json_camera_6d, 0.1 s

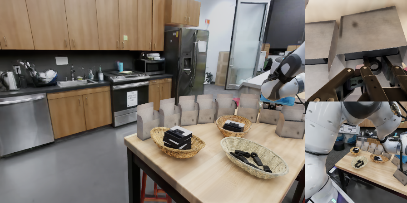R 695 30 978, 32 65 69, -80 -19 56, 25. Camera 423, 1 -95 -31
{"arm": {"position": [0.695, 0.030, 0.978], "rotation": [-0.497, 0.734, -0.462, -0.805, -0.191, 0.562], "gripper": 0.025}}

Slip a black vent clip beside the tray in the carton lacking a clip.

{"arm": {"position": [0.696, 0.030, 0.978], "rotation": [-0.497, 0.735, -0.462, -0.805, -0.191, 0.562], "gripper": 0.004}}
